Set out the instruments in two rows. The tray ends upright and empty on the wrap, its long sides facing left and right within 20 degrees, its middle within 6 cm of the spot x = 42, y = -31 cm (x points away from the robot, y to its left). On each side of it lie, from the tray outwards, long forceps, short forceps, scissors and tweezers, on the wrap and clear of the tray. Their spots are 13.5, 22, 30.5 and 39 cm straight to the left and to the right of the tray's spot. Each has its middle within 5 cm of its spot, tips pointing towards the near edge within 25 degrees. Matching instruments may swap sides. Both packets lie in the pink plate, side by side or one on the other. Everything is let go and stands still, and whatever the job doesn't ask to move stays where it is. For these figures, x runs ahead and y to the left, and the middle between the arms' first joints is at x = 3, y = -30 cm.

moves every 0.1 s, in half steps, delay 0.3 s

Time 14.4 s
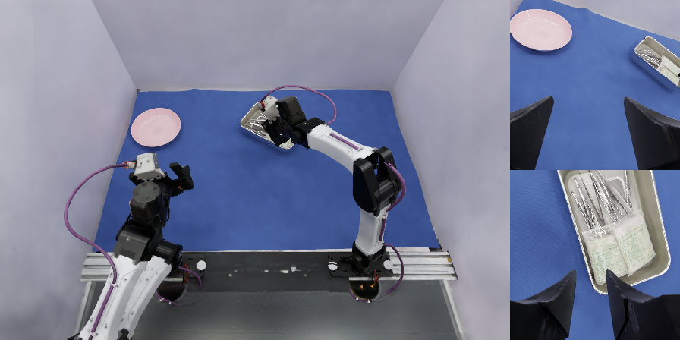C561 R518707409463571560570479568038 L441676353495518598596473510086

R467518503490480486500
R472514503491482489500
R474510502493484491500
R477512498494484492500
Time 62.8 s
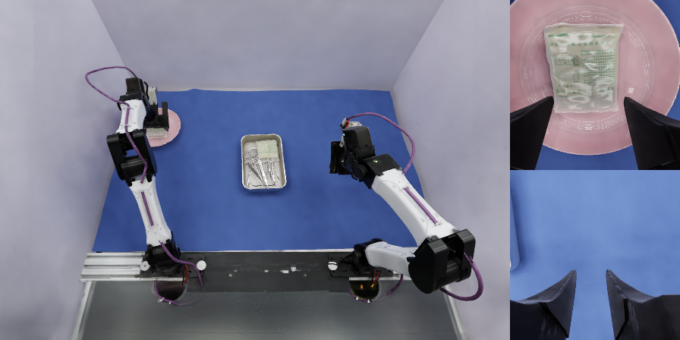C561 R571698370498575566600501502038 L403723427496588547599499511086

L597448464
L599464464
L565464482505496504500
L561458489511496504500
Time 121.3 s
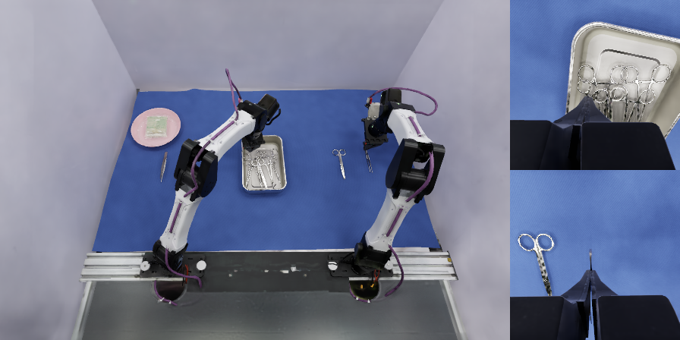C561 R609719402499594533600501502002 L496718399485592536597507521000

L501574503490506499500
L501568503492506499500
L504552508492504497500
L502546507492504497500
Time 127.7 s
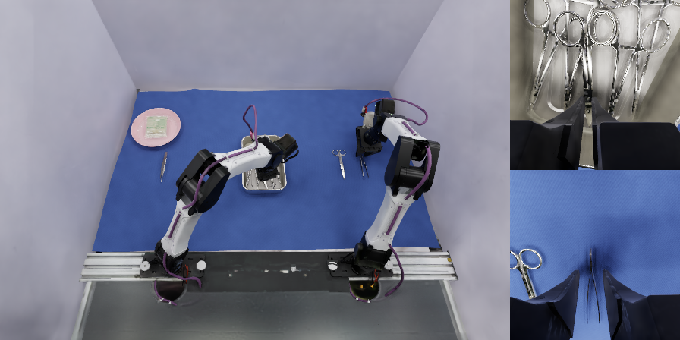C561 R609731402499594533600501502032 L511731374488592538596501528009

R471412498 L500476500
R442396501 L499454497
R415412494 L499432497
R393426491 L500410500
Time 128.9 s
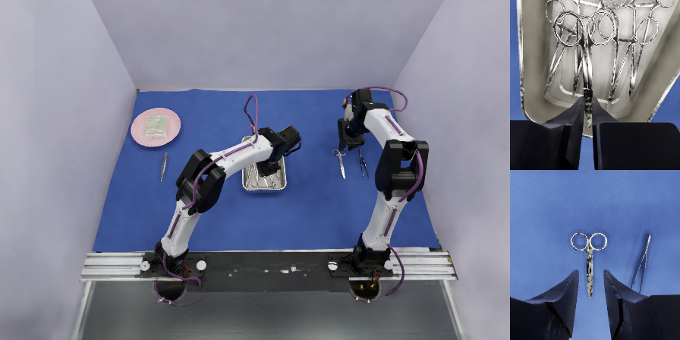C561 R585720401499595530600500504032 L509720373484592535596506528009

R416448498506508500500 L415454509500516494492
R429456499506506500500 L430466506500514494492
R426462493 L439468511503516492492
R429468492502506501500 L444470515504520489492
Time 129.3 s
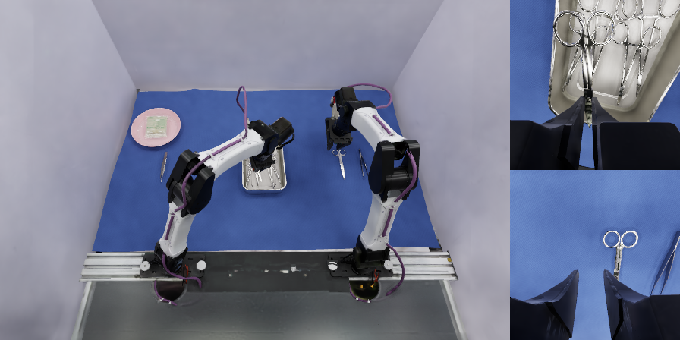C561 R574717402499595531600500504032 L500714374485593535596505527009

R416468492500506500500 L430474512503522491492
R430476495 L444470515505516491492
R427486483 L443468518508516490492
R431496472496504499500 L445474517508518490492
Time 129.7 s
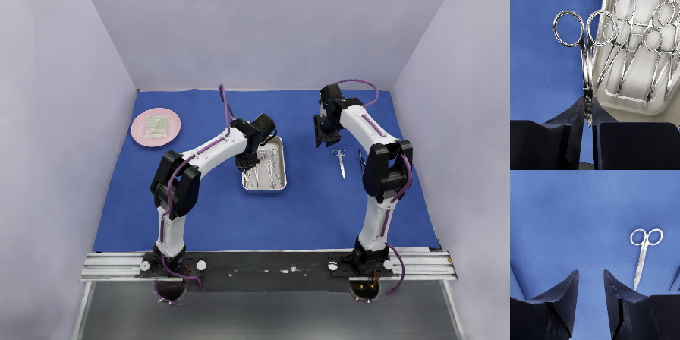C561 R562713402499594534600500504032 L489714375486594532597506522009

R421494466 L430482514503520491492
R435492473 L444478515505516491492
R436494465501502498500 L445478519508516490492
R443500457503502497500 L446484515508520490492
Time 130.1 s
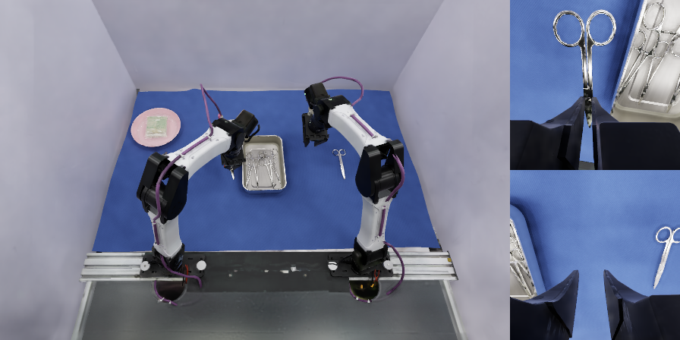C561 R551712399498594534600501505032 L478714376488594532598506519009

R437502444505500498500 L433488515508520490492
R449500453 L447484518509516493492
R446486454510498501500 L447484520509516493492
R446472460515500505500 L449486520511518491492
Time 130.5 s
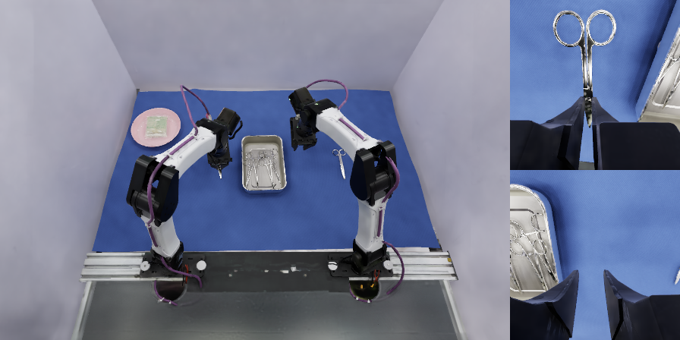C561 R541715394499595532600499507032 L467716377491595530599505515009

R439474449517498506500 L435492518510518491492
R449474459515498505500 L445486517509514493492
R450478461513498505500 L444484521511516493492
R459480471513502505500 L450484521511518491492
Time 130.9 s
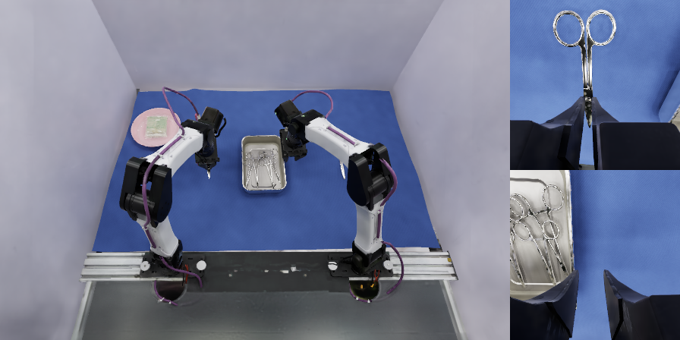C561 R533717385499595532599498510032 L457718378492595530599504513009

R462482470513502505500 L445490519511518491492
R464480469511500504500 L445488519511514493492
R473474480511502504500 L457484519513516494492
R485472495511504504500 L473482518513516494492
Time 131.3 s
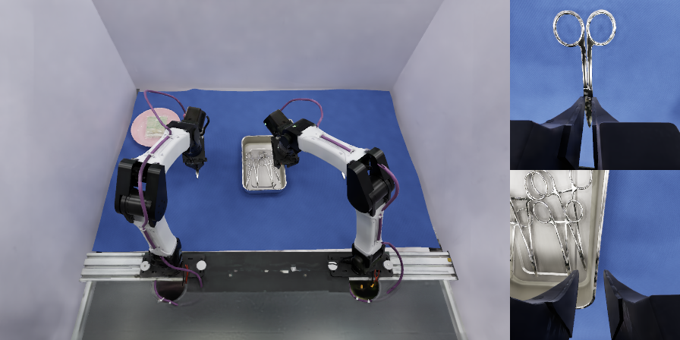C561 R527719379497594534599498513032 L447720379494596529599503511009

R496472501509504503500 L480484516513516494492
R497472501509504503500 L482484515510512495492
R498474499508504503500 L485484514510512495492
R496472499508504503500 L485482514510510495492
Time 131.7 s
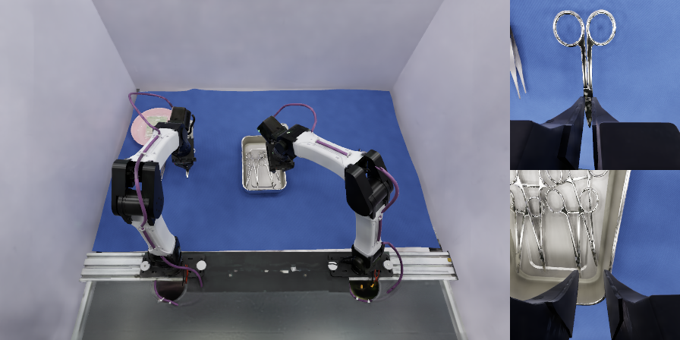C561 R524719377497593536599498514032 L440721380495595529600503508009

R496476499508502503500 L484484516510510495492
R497484497 L484486516510510495492
R499494497 L490486516510508495492
R501504498 L495486513510508495492
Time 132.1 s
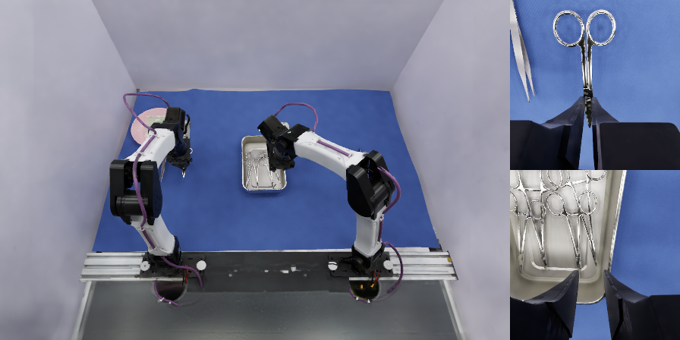C561 R523716377496592539599499512032 L437721381496595529600503506009

R501508498 L502486513510508495492
R501508498 L502486511510508495492
R501508498 L502486511508506494492
R500506500 L502486511508506494492
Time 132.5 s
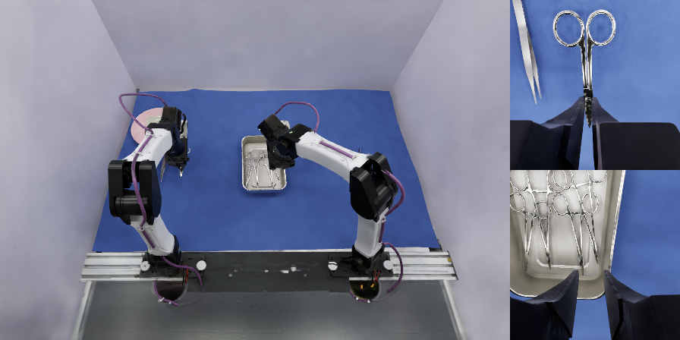C561 R523714377496591540599499512032 L435721381496595530600503505009

R500504500 L501486509508504494492
R500504500 L501486509508504496492
R500504500 L502488505507502498492
R500504500 L501490503
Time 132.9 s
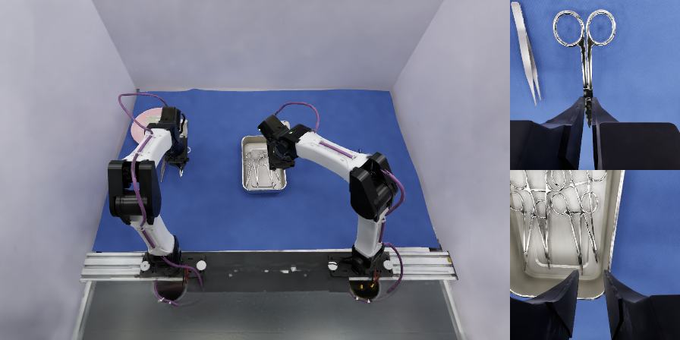C561 R523715377496592540599499512032 L435721382498595531600501504009

R500504500 L500494500
R500504500
hold
R500504500
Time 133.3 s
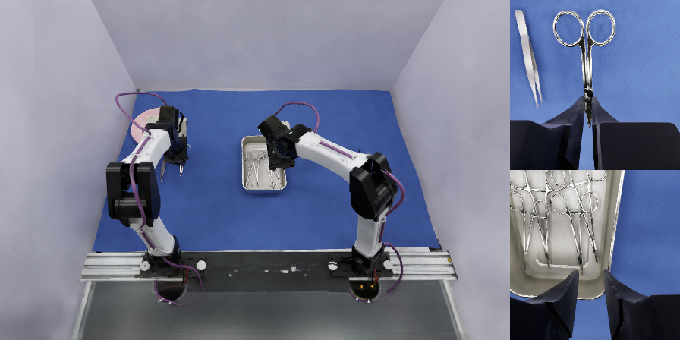C561 R523715377496592540599499512032 L436719383500594535600500502009

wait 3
R489524502498498499489 L501524498
R477546505499496502489 L501544498
R470562507497494501492 L500556500
R469562504 L500554506
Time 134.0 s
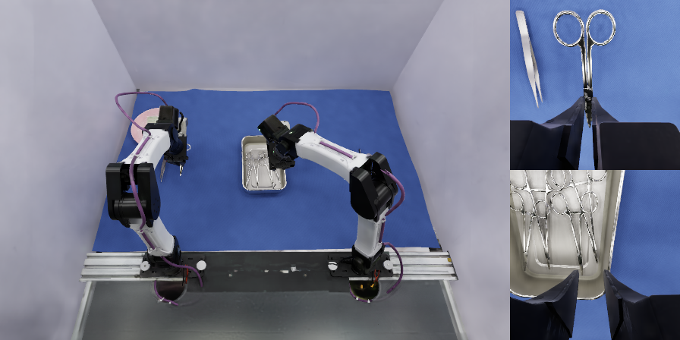C561 R523715377496592540599499512029 L436719383500594535600500502009

R470548507 L500548513
R475526506502496505500 L500538513
R482520504502496505500 L501530511
R486518504 L501524511
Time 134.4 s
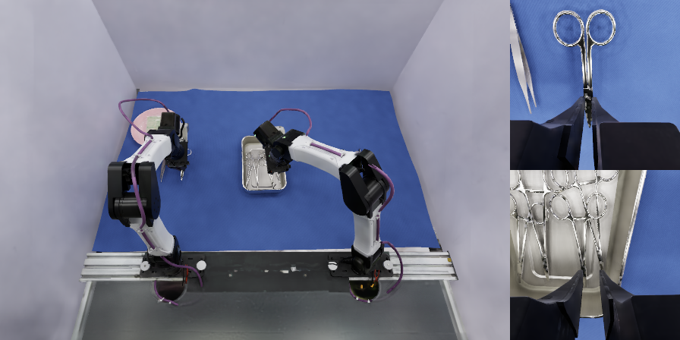C561 R520725377497592538599498514021 L436726381500594534600500502009

R491522501 L500524506
R492524499 L499526502
R494522498 L500526500
R492520499 L499522502
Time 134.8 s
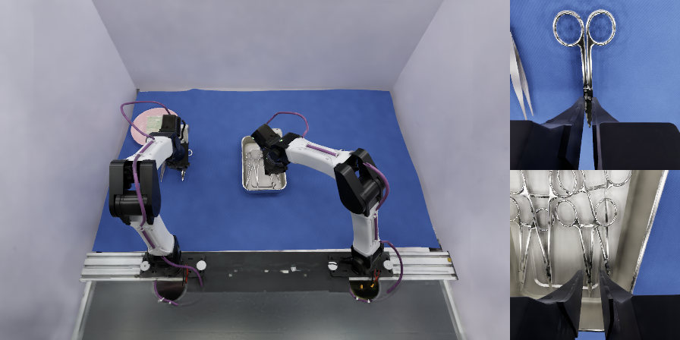C561 R518728378495592540599499514021 L436728382500593536600500502009

R494520500 L499520502
R494516500 L499518502
R494512498 L500516500
R494506498 L500516500
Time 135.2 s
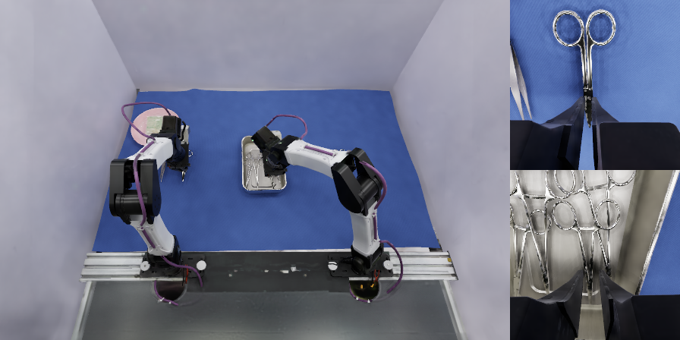C561 R518731378495592540599499514021 L436729382500593536600500502009

R494504498 L500514500
R497504497 L500508500
R498504495
R498504495
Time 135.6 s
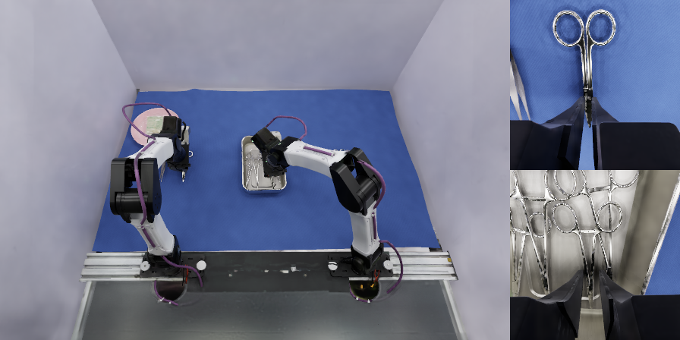C561 R518732378495592540599499514021 L436731382500594534600500502009

R498504495
R498504495
R497504497
R499504497
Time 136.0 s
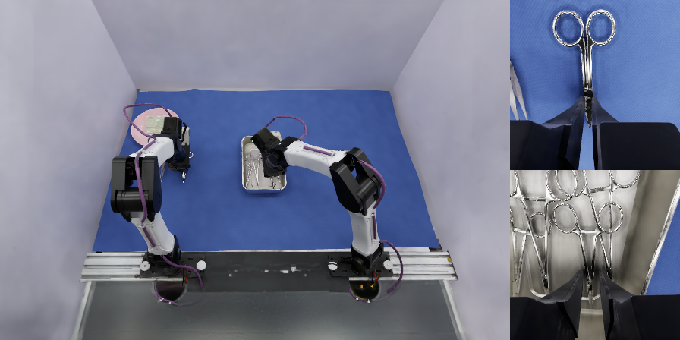C561 R518732378495592540599499515021 L436731382500594534600500502009

R499504497
R499504497
R499504497
R499504497
R499504497
R499504497
R499504497
R499504497
R500502500500500500479 L500498500500500500524
R500500500500500500479 L500498500500500500524
R500500500500500500488 L500496500500500500521
R500500500500500500491 L500494500
R499500502500502500491 L500468500
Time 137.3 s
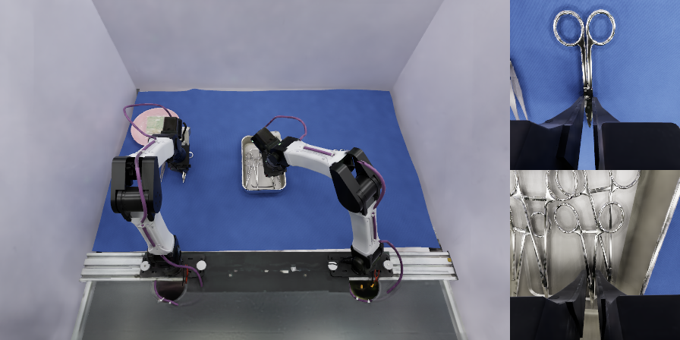C561 R518732379495591540599499516010 L436731382500594534600500502031

R499498502500502500491 L500442500
R498478499 L520414503
R499456496 L541396504
R497432497 L566414498
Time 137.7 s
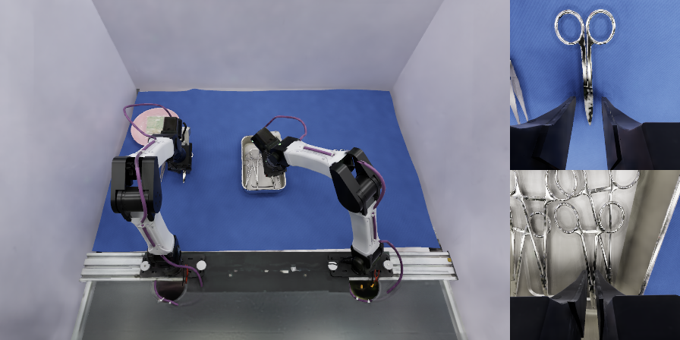C561 R518732379495591540599499516010 L436730382500594533600500502032

R498408499 L584442489
R501392509 L583470480491498501500
R514384515506506502491 L580478483491494501500
R531384513506508502491 L577478491493492502500
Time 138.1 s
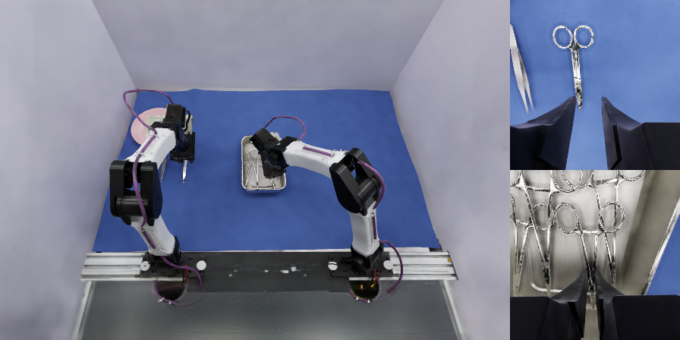C561 R517729376494593537598499518010 L444717386501593537600499500032

R542384512506508500491 L575480496495492502500
R569396520510512501491 L579488493492492504500
R591406531513514505491 L577494491492492504500
R608422537514516503491 L575494490492490506500
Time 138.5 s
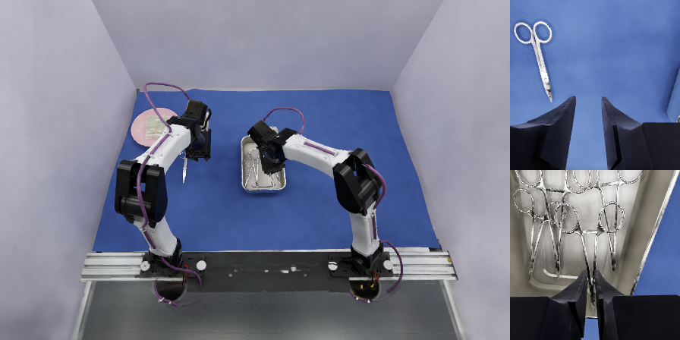C561 R516722376495594535598499518010 L459712385502593537600498499032

R617440536513514500491 L575500486494490504500
R610452536515512501491 L575504484496488505500
R602458535515508501491 L574508481498488506500
R599460538516508503491 L575512479500488506500
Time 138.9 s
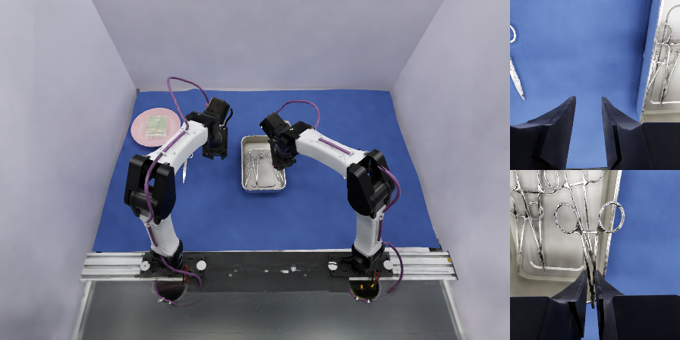C561 R529716379497593536599499511010 L473710385502593537600498500032

R597460544520508505491 L575516479500486506500
R595464543520506505491 L570520480502486507500
R596470542520506503491 L563518482502486507500
R587470543520504503491 L549516485502486507500
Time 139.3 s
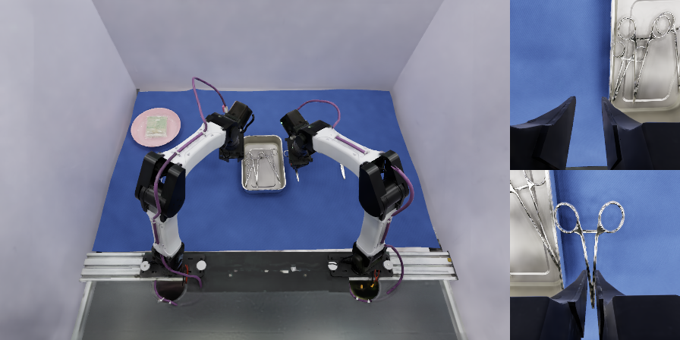C561 R543718381499594534600499507010 L487712382501593537600498502032

R577470541520502503491 L537512490502488505500
R565466539520502503491 L528510493502488505500
R555464536521502501491 L512508496502490507500
R548460533521502501491 L503506499500494506500
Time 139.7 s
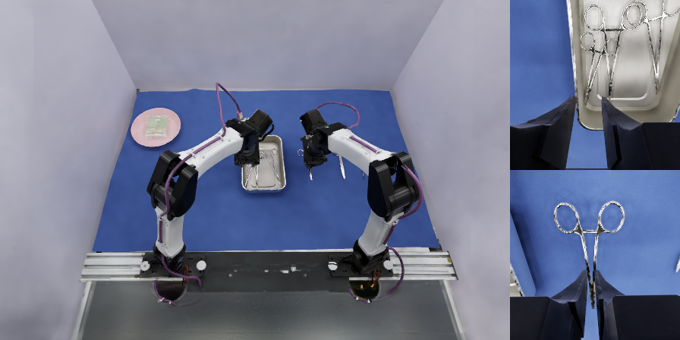C561 R555722383499594535600499504010 L498714379500592538600498505032

R545458530519502500491 L493504502499496508500
R540456531519502500491 L490504503499496508500
R539454528519502500491 L491504501499496508500
R538456526517504500491 L489506501497498508500
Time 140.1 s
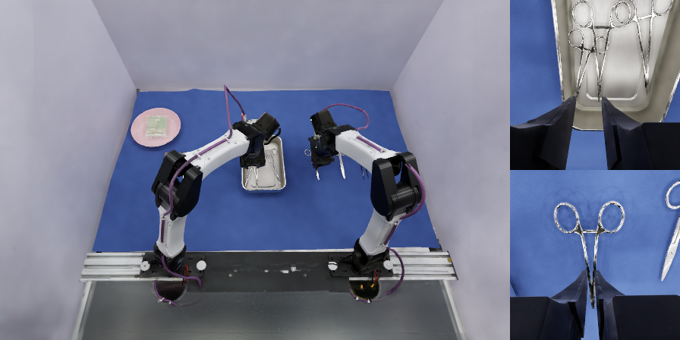C561 R561724385499593536600500504010 L500714378499592539600498507032

R538456526517504500491 L492506499498498506500
R538456526517504500491 L494504498
R532456524517504500491
R529456521515504499491
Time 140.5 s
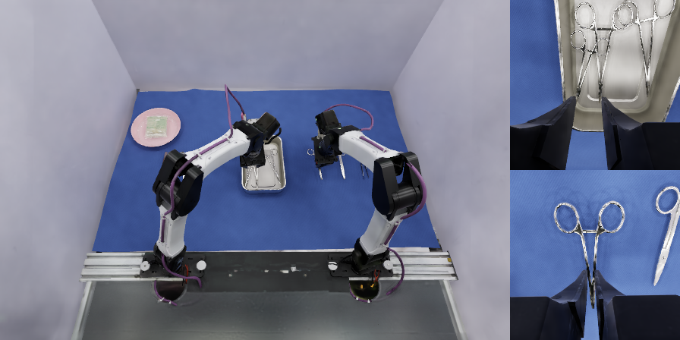C561 R564725386499593536600500504010 L500715378497592539600500509032

R523452520515504499491
R523452520515504499491
R523452520515504499491
R523452520516504497491
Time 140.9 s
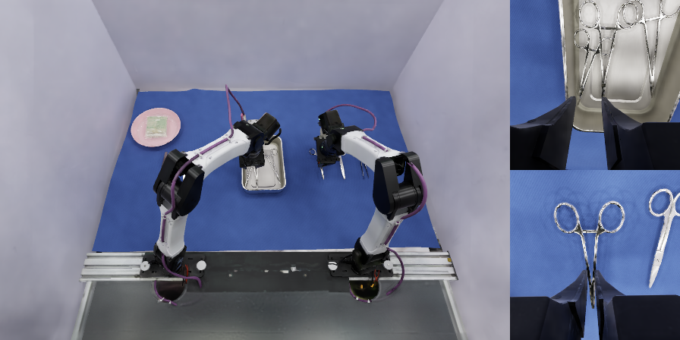C561 R565726387498593536600500504010 L499715378495592538600501509032

R519454519515504499491
R512464515513502498491
R507480511507502498491
R504496508
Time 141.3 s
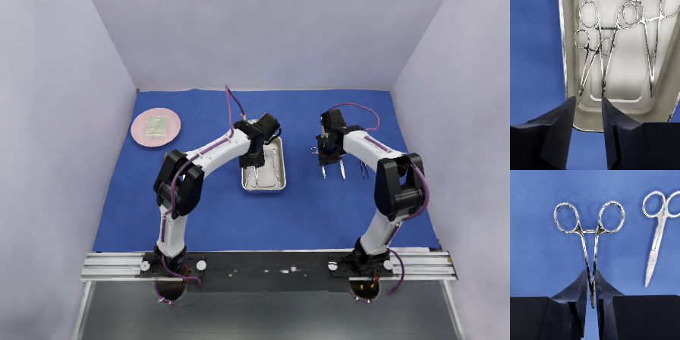C561 R567722388498592540600501503010 L499715378495592538600501509032

R502502505
R502502507
R501502504
R501504504
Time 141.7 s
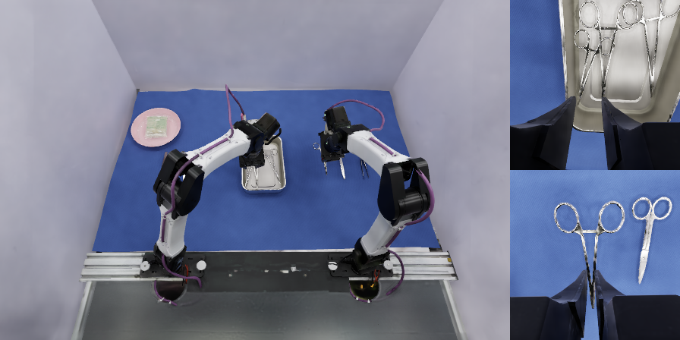C561 R568719389499590543600500502010 L499715378495592538600501509032

R500506500
R500508500
R498508499
R498508499
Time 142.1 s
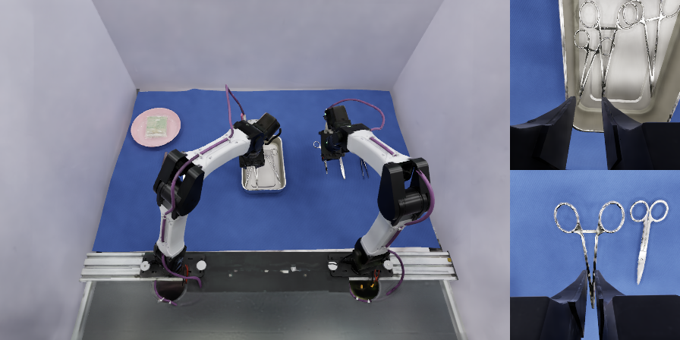C561 R568719389499590544600500502010 L499715378495592538600501509032

R499504497
hold
hold
hold
R500520500 L519514513500504500491
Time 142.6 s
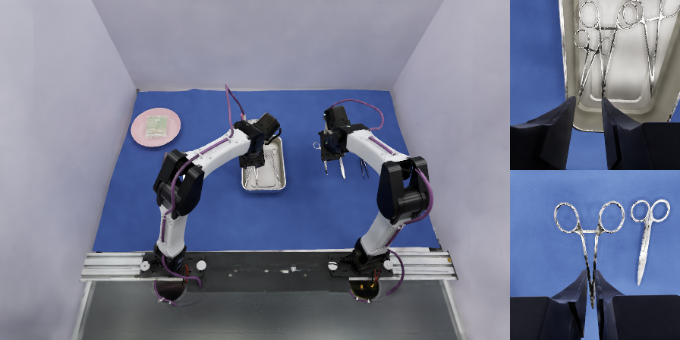C561 R568720389499590543600500502010 L499715378495592538600501509032

R500542500 L538528524500506500491
R501556498 L538548524500508500493
R501566492 L529562514499506502500
R501560490 L514560503
R500540494 L504542499
R499528496 L498546495
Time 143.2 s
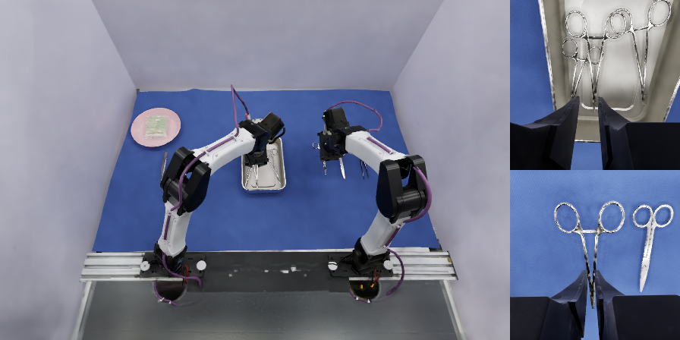C561 R568725390499590543600500502010 L504720382496592539600501508023

R502524494 L496548492
R501526492 L494550492497504503500
R502528488 L493548489496504505500
R503528484 L493544489497504503500
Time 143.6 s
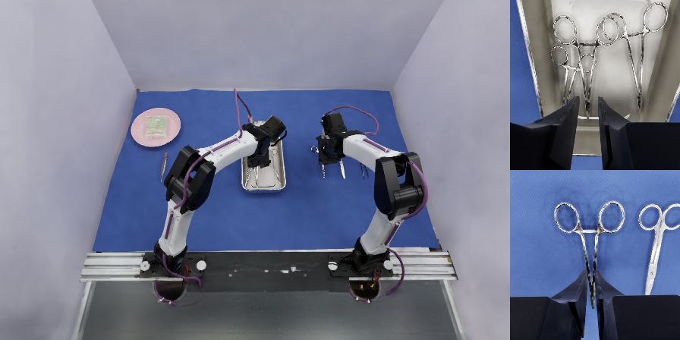C561 R567728391499590544600500502010 L505723383498591540600499507023

R503524484 L494542492497504503500
R503520484 L493542491496504505500
R503518486 L493540489496504505500
R503518484 L491536489494504504500
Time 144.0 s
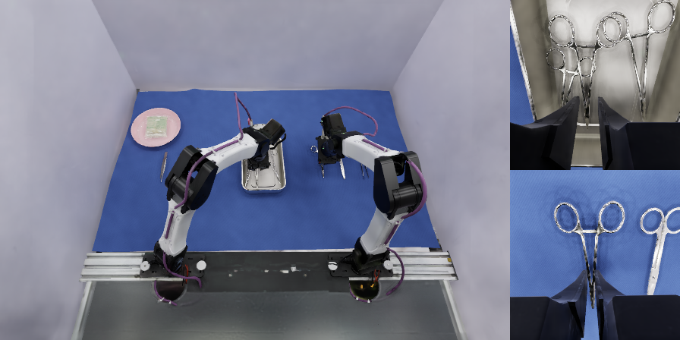C561 R567729391499589545600501502010 L505727383498591541600499507023

R503516486 L489532488494504504500
R501512490 L491526489494504504500
R501504498 L491526489494504504500
L490526486494504506500
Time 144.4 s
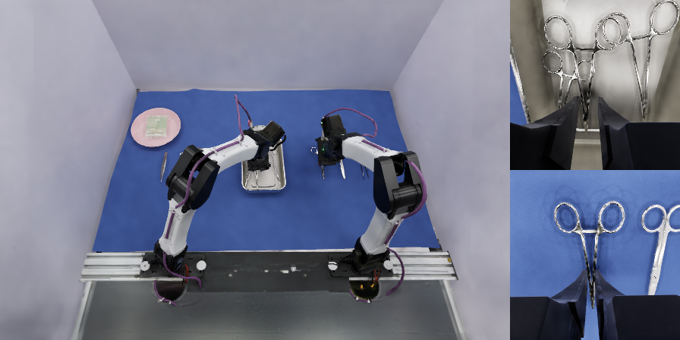C561 R568731390499590543600500502010 L505729383498591541600499507023

L490526486494504506500
L490524486494504504500
L493516491497502503500
L498506495
